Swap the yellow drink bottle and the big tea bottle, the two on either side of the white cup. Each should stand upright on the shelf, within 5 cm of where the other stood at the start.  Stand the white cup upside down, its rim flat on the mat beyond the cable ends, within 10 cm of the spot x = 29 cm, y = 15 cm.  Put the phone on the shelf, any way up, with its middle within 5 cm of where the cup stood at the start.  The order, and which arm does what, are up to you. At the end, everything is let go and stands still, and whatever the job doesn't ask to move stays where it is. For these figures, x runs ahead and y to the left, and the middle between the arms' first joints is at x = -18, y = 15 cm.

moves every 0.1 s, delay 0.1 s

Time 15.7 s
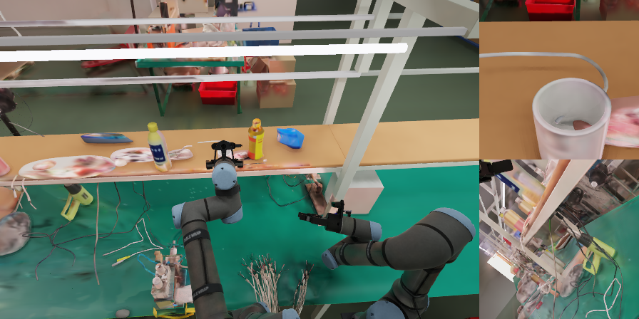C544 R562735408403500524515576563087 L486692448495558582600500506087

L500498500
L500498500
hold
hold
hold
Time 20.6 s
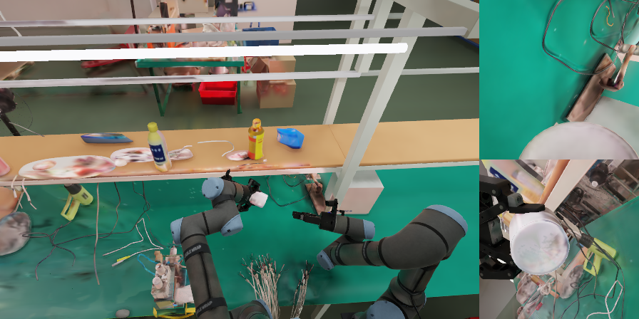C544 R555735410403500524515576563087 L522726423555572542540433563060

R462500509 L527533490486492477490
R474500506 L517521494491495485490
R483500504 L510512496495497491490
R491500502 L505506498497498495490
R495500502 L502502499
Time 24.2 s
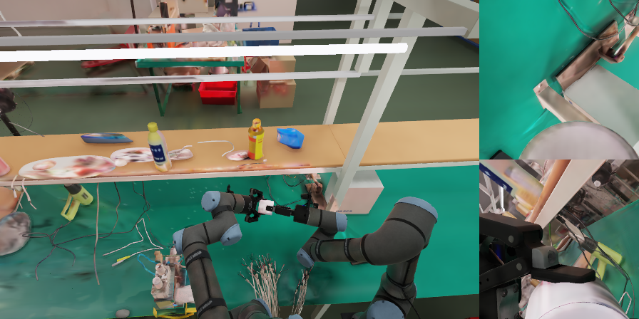C544 R530733417403500524515576563060 L530736420568563538518436575060

L500500500500500500528
L495495497500500500528
L490491494500500500528
R508500499 L477480487501500500527
R516500497 L465472482501501501513
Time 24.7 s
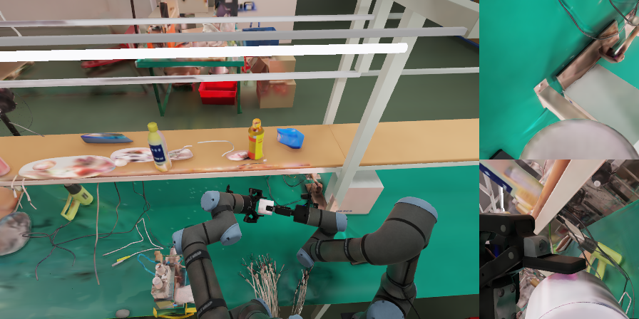C544 R530733417403500524515576563060 L529735419568563537518436575081

R528505495499499496490 L447468475503503506500
R537509493499499492490 L432466470505506511500
R535519496498497484490 L418475468508510518500
R530528500498496478490 L409483466510513524500
R523535503498495472490 L404491466512516529500
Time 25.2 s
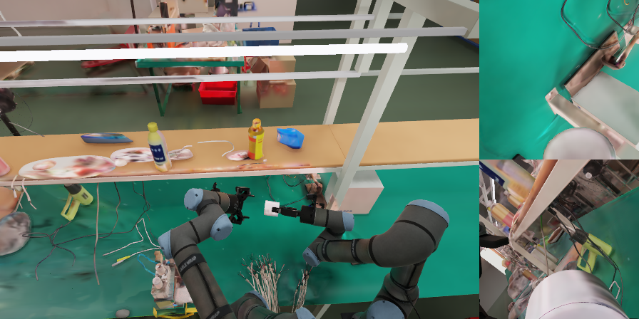C544 R538736416403506523520576562060 L512726413564567537527435571087

R518541506497495468490 L400496466513517532500
R515544507497495465490 L399499467514518534500
R514546508497494463490 L398501468514519535500
R514548509497494461490 L406501470513517532500
R514550510496493460490 L414501473511516530500
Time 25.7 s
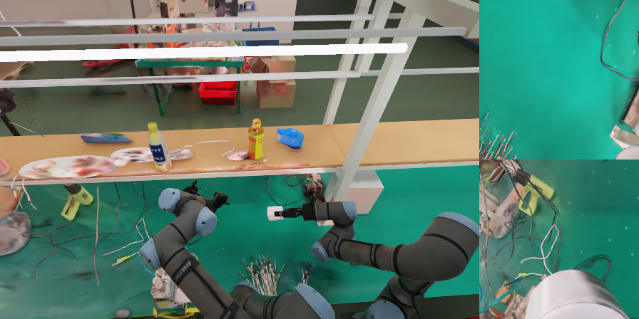C544 R543748418410539517541567561060 L482725403546580538559440555087

R515553510496493457490 L432501478509513524500
R515555510496492455490 L446501483507510519500
R516557510496492453490 L464500489504506512500
R517557511496492452490 L478500493502504507500
R517558511496492452490 L488500496501502504500
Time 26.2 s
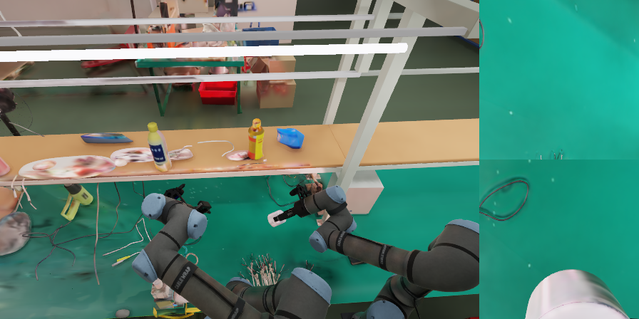C544 R546765422435575510563546563060 L463725397532586541578452541087

R518559512496492451490 L494500498
R516567513496492453490 L497500499
R514575514496492455490
R508584514497493463490
R503590514497495470490
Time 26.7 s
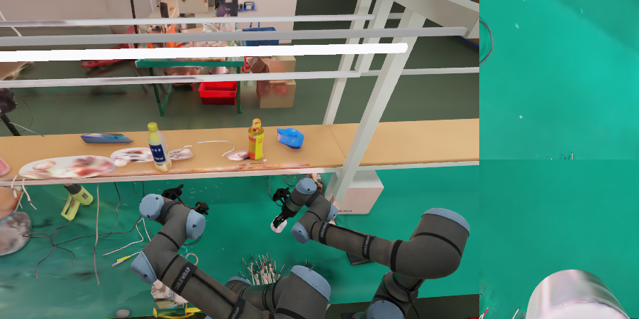C544 R551785426478598502573515567060 L461725396530586541579454540087

R499584512498496480490
R497577510499498488490
R496560507500499493490
R496546506500499497490
R497531503
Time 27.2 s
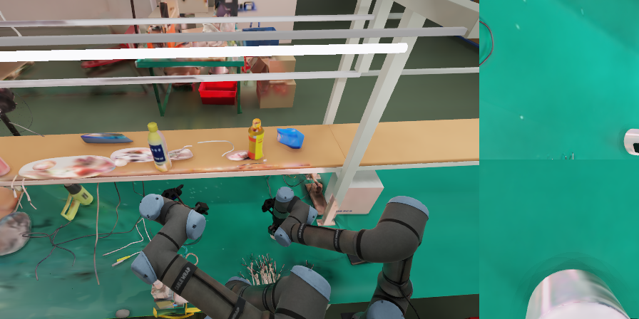C544 R551808430499600500572501569060 L461725396530586541579454539087

R498519502
R499510501
R500505500
R500503500
hold
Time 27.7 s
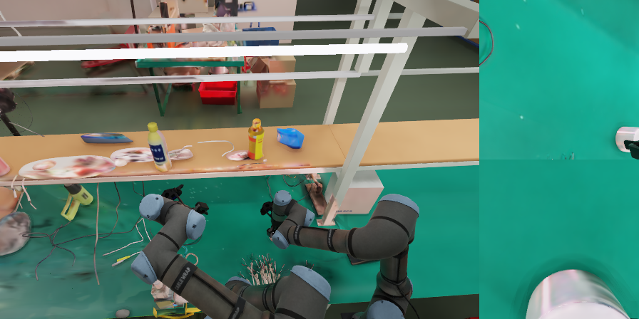C544 R550814430500600500572500570060 L461725396530586541579454540087

hold
hold
hold
R501500499500500500527
R501500499500500499527
R502492499500500499527
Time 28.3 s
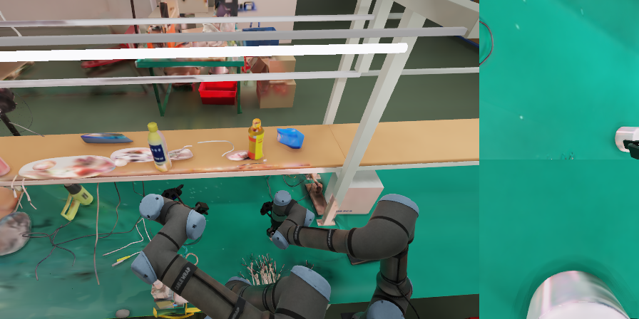C544 R550814430500600500572500570060 L461725396530586541579454540087

R503484499500500499527
R504466499500500500523
R504448499500500501506
R513440496501498502500
R522436493501496503500
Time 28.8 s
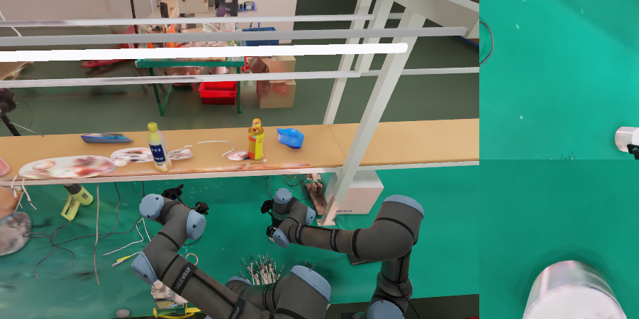C544 R551808430500600500572500570087 L461725396530586541579454540087

R541448487502490506500
R558461483503485509500
R576477477504480512500
R587487474505477514500
R595494471505475516500
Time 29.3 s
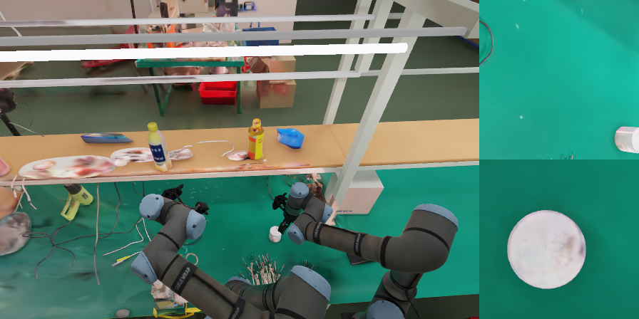C544 R564794426493600502563503578087 L461725396530586541579454540087

R599498469506473516500
R601500468506473517500
R601501468506472517500
R601502468506472517500
R601503468506473517500
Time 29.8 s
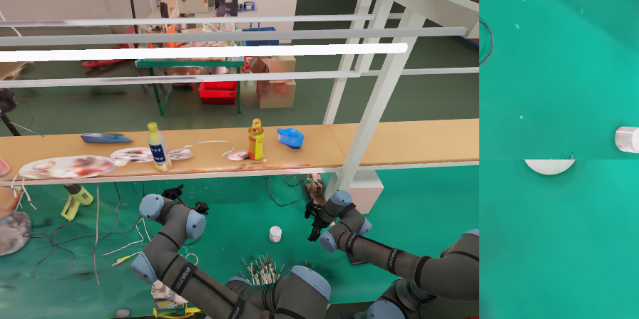C544 R594793418476597502538507592087 L461725396530586541579454540087

R600506469506474516500
R599509470506475516500
R597514472506477515500
R596517473506478514500
R596524476505479513500
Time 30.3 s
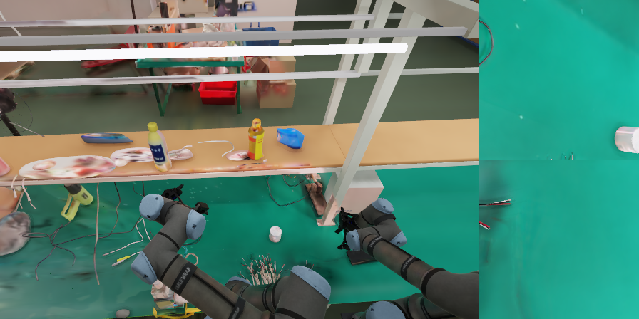C544 R624796409460592499511506599087 L461725396530586541579454540087

R596529477505481513500
R588531481504483511500
R580532484503486510500
R564528488503490507500
R550523491502492505500
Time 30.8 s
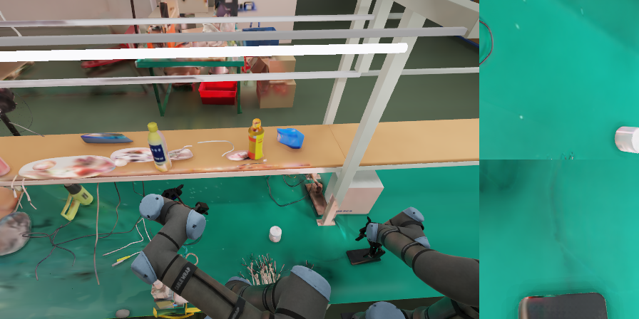C544 R652805403450587494491502600087 L461725396530586541579454540087

R533515494501495503500
R519509496501497502500
R511505498
R505502499
R503501500
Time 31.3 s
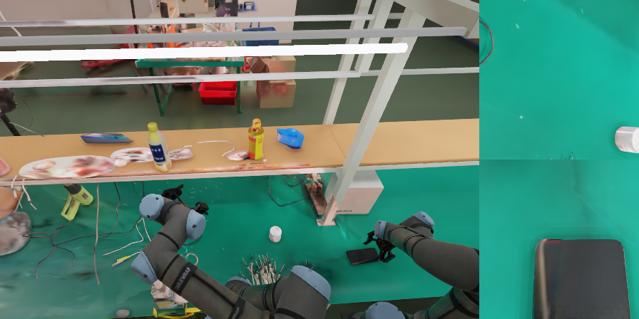C544 R662809401448585492485500599087 L461725396530586541579454540087

R501500500
hold
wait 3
R498507502
R496515504500502500500
R493526505
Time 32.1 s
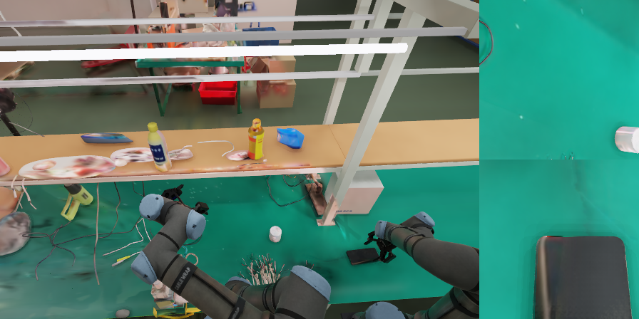C544 R662810401448585492485500599087 L461725396530586541579454540087

R491535505
R492534503
R493530502
R495521500
R497514500
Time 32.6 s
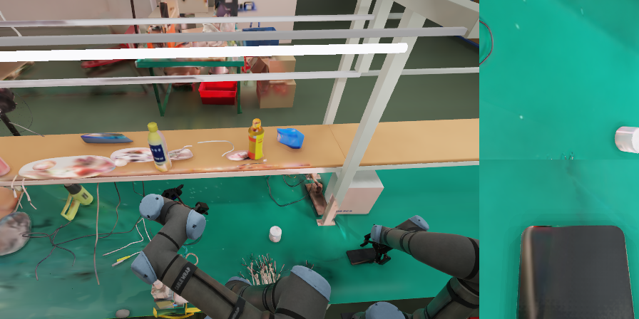C544 R660818403447585493487500599087 L461725396530586541579454540087

R498508499
R499504499
R499502499
hold
hold
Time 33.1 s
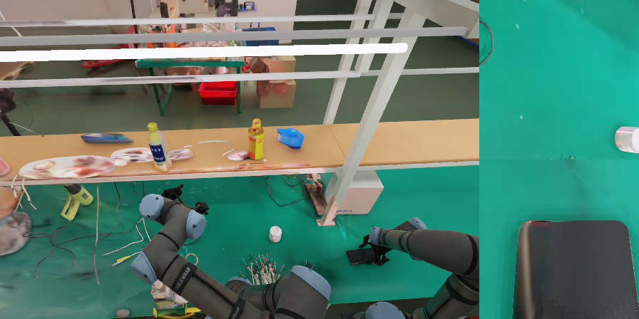C544 R660821403447585493487500599087 L461725396530586541579454540087

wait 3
R500500500500500500460
R500500501500500500460
R501500501500500500460
R501499501
R500492501500500500460
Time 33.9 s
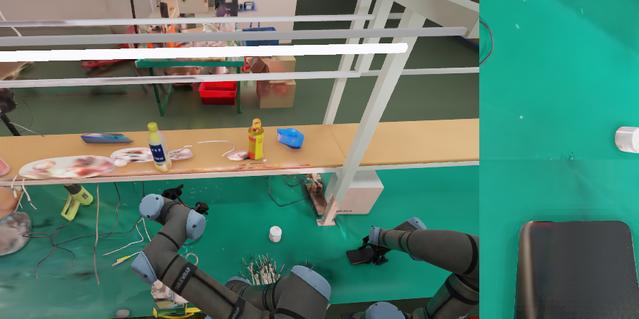C544 R659821402447585493487500599075 L461725396530586541579454540087

R499485501500500500460
R496469500500500500460
R494455500
R494453500
R494455500
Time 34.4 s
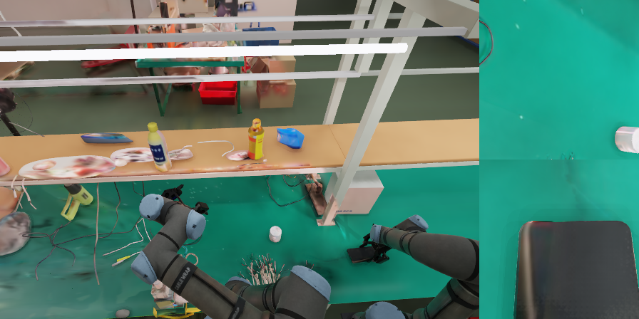C544 R659815403447585493487500599075 L461725396530586541579454540087

R495467500
R497479500
R498488500
R499494500
R499496500
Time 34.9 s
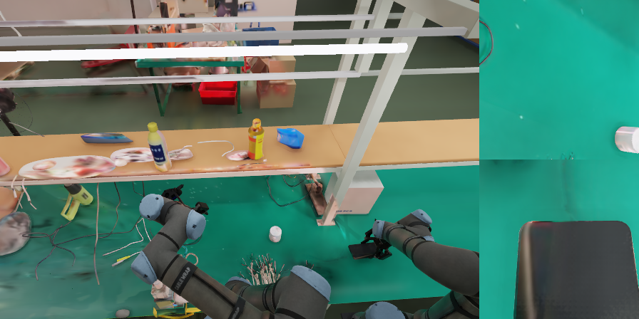C544 R658806403447585493487500599075 L461725396530586541579454540087

R500498500
hold
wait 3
R494495501500501500490
R488489502500502500490
R474476503500505500490
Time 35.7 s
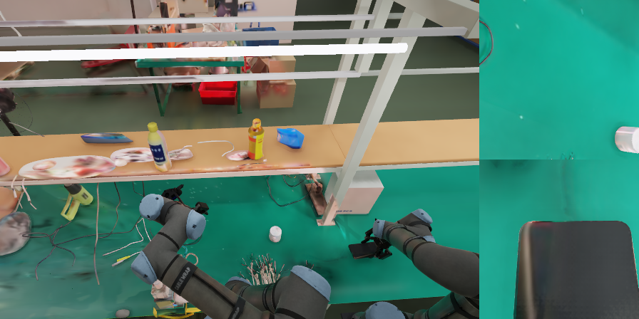C544 R657805403447585493487500599075 L461725396530586541579454540087

R462465504500507500490
R447451505500509500490
R436440507500511500490
R427432507500512500490
R423428508500513500490
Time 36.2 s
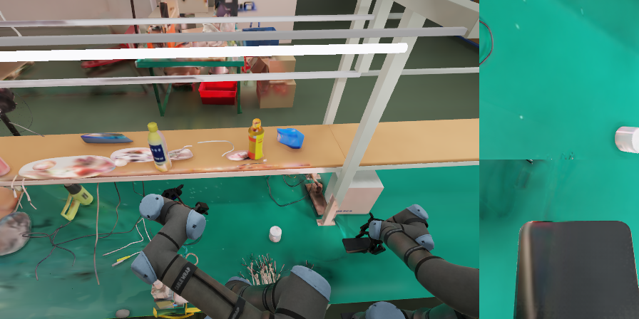C544 R645793405447585497495500600075 L461725396530586541579454540087

R420426507500514500490
R419425507500514501490
R419424508500514501490
R419424509500514501490
R418425510500514500490
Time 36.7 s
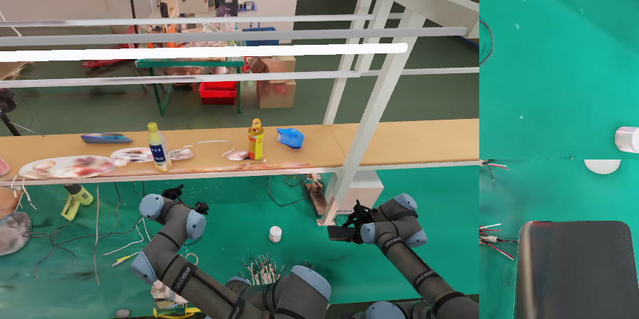C544 R621771407448585505509500600075 L461725396530586541579454540087

R417425510500514500490
R416426511500514500490
R415427511500514500490
R414428512500515501490
R413430513500515501490
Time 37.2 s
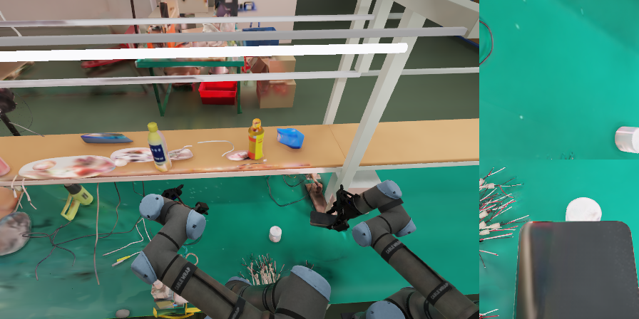C544 R597749411449585512523500597075 L461725396530586541579454540087

R411431514501515501490
R410433514501515500490
R409435515500514500490
R408437516500514500490
R407440517500514500490
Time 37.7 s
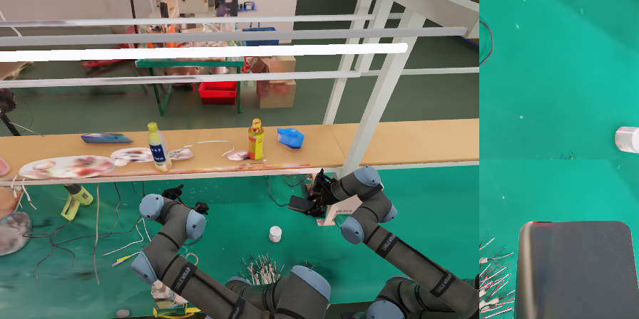C544 R570728415451585520538500593075 L461725396530586541579454540087

R406441518500515500490
R405443518500515500490
R405444519500515500490
R404447521500515500490
R404449524500514500490
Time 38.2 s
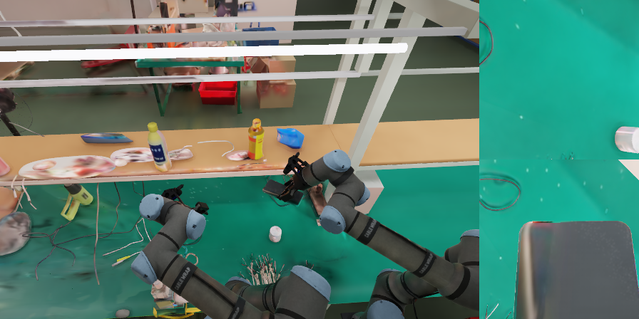C544 R542710421455585527551500586075 L461725396530586541579454540087

R404457532500514500490
R404463539500513500490
R406474550500511500490
R409484558500510500490
R413495567500508500490
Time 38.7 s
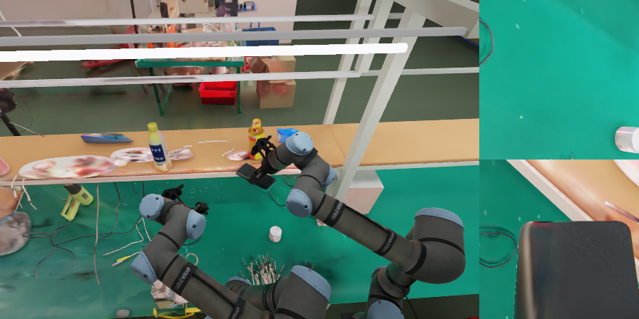C544 R514697431459585533563500578075 L461725396530586541579454540087

R417503573500507500490
R422512576500506500490
R427518576500505500490
R439528565500504499490
R451536554500503499490
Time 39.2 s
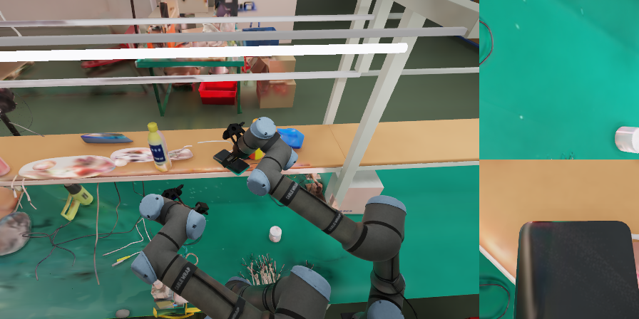C544 R489697452461585536568500573075 L461725396530586541579454540087

R465536538
R476534526
R486525516
R492516510
R496510506
